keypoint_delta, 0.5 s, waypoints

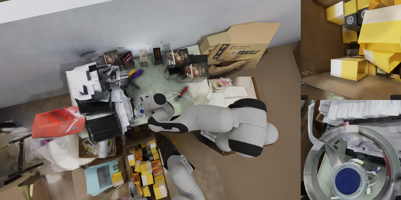R -39 954 19, -33 93 -18, -44 1 90, 72. L -134 1151 -596, -14 82 56, 19 57 -80, 78. Camera 1137, 1 100 9, 100 -1 0

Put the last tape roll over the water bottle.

R510497496498503507501500499 L500500500
